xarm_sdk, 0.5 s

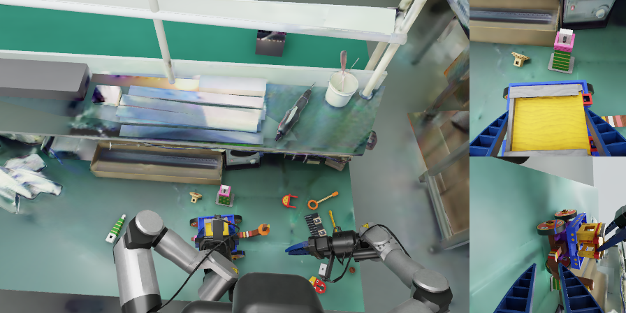R 296 -160 150, -10 86 -50, 12 51 85, 27. L 348 113 179, 71 10 -70, 13 -99 -1, 86. Camera 57 56 1356, 45 1 -89, 6 -100 2
right.set_servo_cartesian([295.6, -159.9, 149.7, 120.3, -8.7, -178.4])
right.set_gripper_position(222)
left.set_servo_cartesian([347.7, 112.7, 179.0, -179.1, -45.9, 7.0])
left.set_gripper_position(716)

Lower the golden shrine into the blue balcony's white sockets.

right.set_servo_cartesian([295.7, -159.7, 149.9, 120.3, -8.7, -178.4])
right.set_gripper_position(229)
left.set_servo_cartesian([347.9, 111.9, 177.4, -179.4, -45.6, 7.2])
left.set_gripper_position(820)
